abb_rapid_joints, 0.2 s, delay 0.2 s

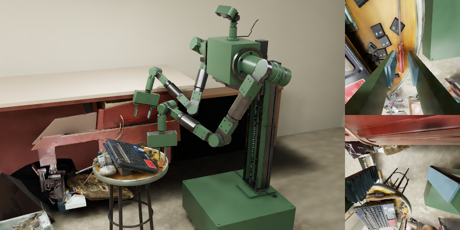R joints 115 -106 -57 -119 -20 117 47, 394 -398 128, 28 1 -96, -96 -3 -28, 86. L joints -112 -105 150 -82 -12 106 36, 398 22 24, 0 0 -100, -99 17 0, 21. Camera 938 1681 909, -32 -88 -34, -94 34 0
T_ROB_R: MoveAbsJ [114.6,-105.7,-56.7,-119.5,-19.7,116.8,46.6], vmax, fine, tool0;
T_ROB_R: g_MoveTo 86.0;
T_ROB_L: MoveAbsJ [-111.8,-105.3,150.3,-82.2,-12.2,105.7,35.9], vmax, fine, tool0;
T_ROB_L: g_MoveTo 20.5;

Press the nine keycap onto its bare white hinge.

T_ROB_L: MoveAbsJ [-111.3,-105.7,149.4,-83.1,-11.2,106.6,36.4], vmax, fine, tool0;
T_ROB_L: g_MoveTo 18.2;
